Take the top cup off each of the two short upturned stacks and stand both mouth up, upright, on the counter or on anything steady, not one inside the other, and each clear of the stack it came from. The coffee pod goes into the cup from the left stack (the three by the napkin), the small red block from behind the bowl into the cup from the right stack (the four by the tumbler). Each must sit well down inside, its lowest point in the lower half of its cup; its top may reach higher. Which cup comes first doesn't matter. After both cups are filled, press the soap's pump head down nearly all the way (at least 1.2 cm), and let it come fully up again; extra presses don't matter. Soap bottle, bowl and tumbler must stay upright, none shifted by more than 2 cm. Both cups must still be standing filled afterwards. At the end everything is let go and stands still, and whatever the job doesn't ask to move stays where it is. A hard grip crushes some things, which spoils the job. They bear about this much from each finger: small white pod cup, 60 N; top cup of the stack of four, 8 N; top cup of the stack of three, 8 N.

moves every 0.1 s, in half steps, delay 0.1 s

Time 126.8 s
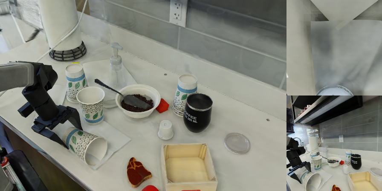C540 R451670397534594496557482580063

hold
hold
hold
hold
hold
hold
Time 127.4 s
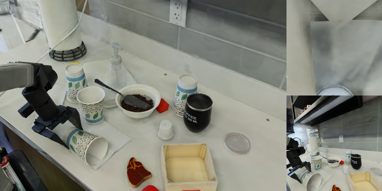C540 R451670397534594497557482580063

hold
hold
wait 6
R499498497498500499514
R499498497498500499511
R499498497498500499507
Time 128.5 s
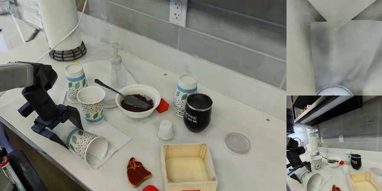C540 R451670398534594498557481580071

hold
hold
hold
R497488497499500502500
R492478497501498504500
R491460497508498513500
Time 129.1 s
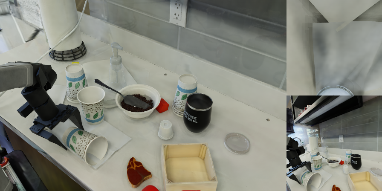C540 R450670397533594498557482580074

R488442498515496520500
R490426499522492529500
R494422494526490536500
R496424486526488541500
R492428485525486544500
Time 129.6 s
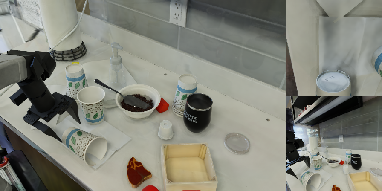C540 R449658396521597511558479579074

R488452492519516538500
R486476497512550534500
R487498502508592534500
R490508499504628539500
R496510499503652541500
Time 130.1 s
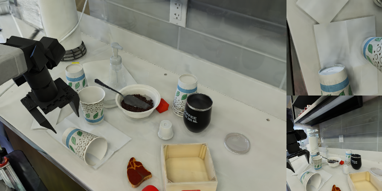C540 R448649395506597522578482560074

R498508499503662541500
R495504503505666542500
R494504504505668542500
R494504506505670542500
R493504508505670542500
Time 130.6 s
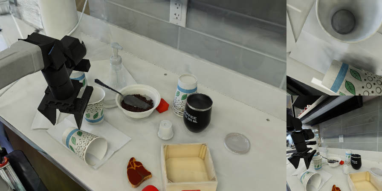C540 R448650394505597522595502470074

R494504511505670542500
R494506511504670544500
R495508509504670544500
R494506506504670544500
R497502508506666538500
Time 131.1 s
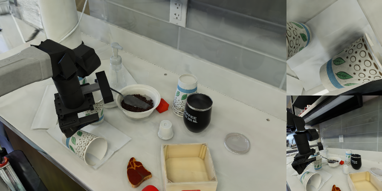C540 R447650394504598521523519405074

R499500508507662536500
R504502508506618527500
R508502509504574518500
R510504508500540513500
R509508503499524508500
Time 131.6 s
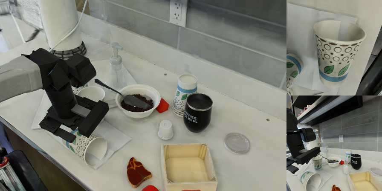C540 R446649395505598522451521415074

R508508501498516506500
R507510498498512506500
R505510497499506504500
R503508499
R502506501
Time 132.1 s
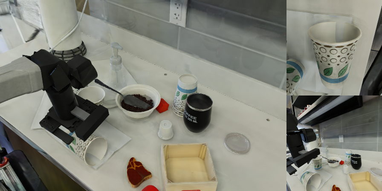C540 R447650395504598521444520420074

R501504503
R501504503
R501504503
R503504503
R503502503
R501502503
hold
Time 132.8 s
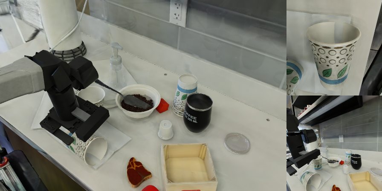C540 R447650395503598520443519420074

hold
hold
hold
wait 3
R502510501
R505520504500502500500
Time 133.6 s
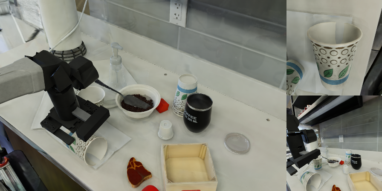C540 R447651395503598521444519420074

R507534504
R511542510
R515550513
R518550516
R516536516
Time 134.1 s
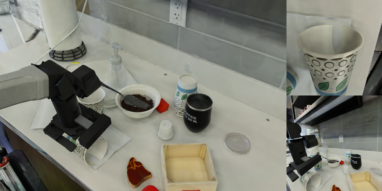C540 R447659396502598519443517419074

R516530516
R514524515503504497500
R510526514
R507520511
R508516509
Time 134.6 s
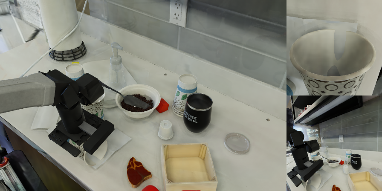C540 R449665397503598520443518420074

R508516509
R506518508
R504520508
R504520508
R504514508
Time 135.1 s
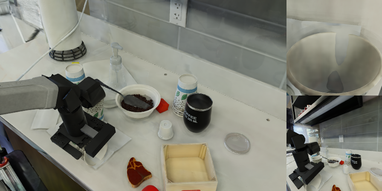C540 R450668398503598521443519420074

R503508505
R503504505
R501502504
hold
hold
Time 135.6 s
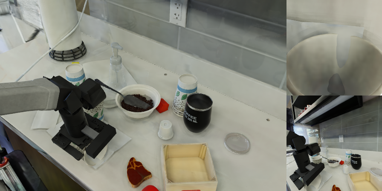C540 R450669399503598521443519420074

hold
hold
hold
hold
hold
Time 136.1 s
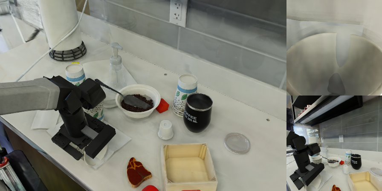C540 R450669399503598521442519421074

hold
R503500499501500498495
R503500499501500498495
R503500499501500498495
R501500498499500497495
R501500498498500499495
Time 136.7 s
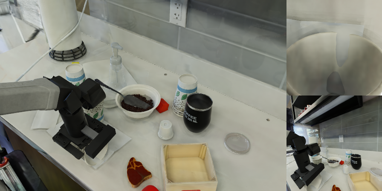C540 R450670399503598521442519421067

R501500498500500500495
R501498498500500500495
R501498498500500500495
R501492498500500500509
R501484498
